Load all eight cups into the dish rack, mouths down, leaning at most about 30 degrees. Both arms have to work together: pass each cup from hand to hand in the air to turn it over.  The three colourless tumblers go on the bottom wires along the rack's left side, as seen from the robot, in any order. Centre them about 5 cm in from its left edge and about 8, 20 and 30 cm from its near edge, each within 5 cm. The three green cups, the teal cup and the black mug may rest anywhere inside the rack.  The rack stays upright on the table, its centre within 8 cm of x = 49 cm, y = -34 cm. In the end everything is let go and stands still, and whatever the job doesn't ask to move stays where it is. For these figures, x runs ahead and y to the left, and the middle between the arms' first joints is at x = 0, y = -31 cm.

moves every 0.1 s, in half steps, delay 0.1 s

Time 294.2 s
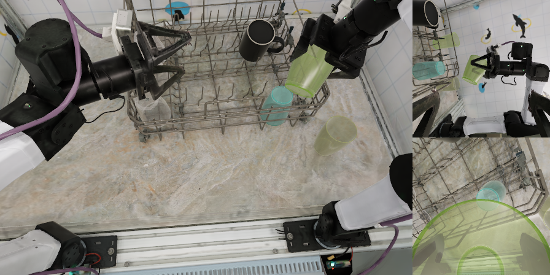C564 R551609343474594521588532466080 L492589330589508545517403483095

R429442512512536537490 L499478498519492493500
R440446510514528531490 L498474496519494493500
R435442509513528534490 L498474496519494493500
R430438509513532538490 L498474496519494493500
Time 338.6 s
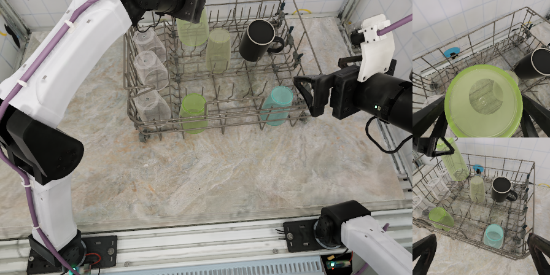C564 R550594327460549578590504544095 L490601383527562574592506461066

R514498506508508498500 L492530502496500513490
R513498504506508499500 L492532502496500513490
R510498506504506500500 L494532501495500512490
R507500505 L496528500494500510490
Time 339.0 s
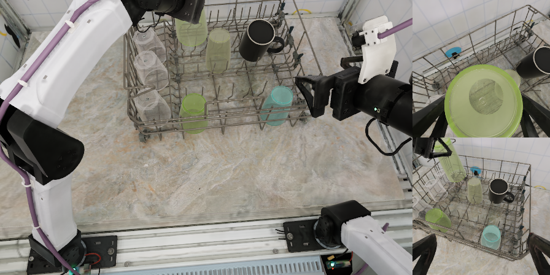C564 R551593327462546580591501542095 L490602383526562574592509461066

R504500503 L497524499495500507490
L499516498
L501504497
hold
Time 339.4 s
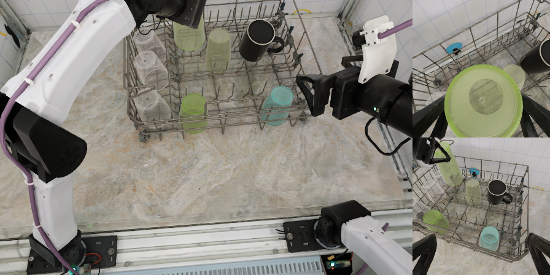C564 R552593327463546581591501541095 L489605383523565573591511461066

hold
hold
hold
L497524495507494501490
L497546490515488503490
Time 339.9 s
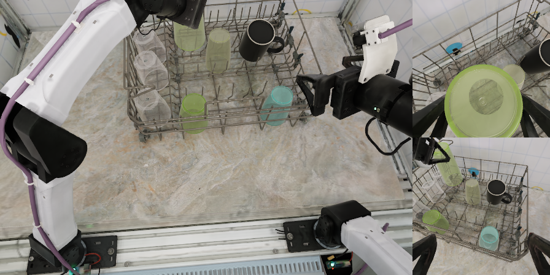C564 R552593327463546581591501541095 L489606383523565572591511461066

L499556485516488501490
L505514493524492490490
L497496499513494486490
L489502510503496485490
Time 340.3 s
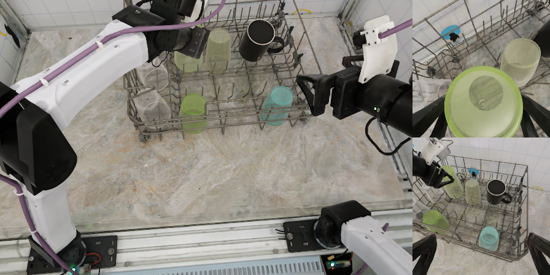C564 R552593327463546581591501541095 L489625380516566573591518464066

L483516524490496485490
L480536535481498485490
L478548540479496486490
L483552536478498489490
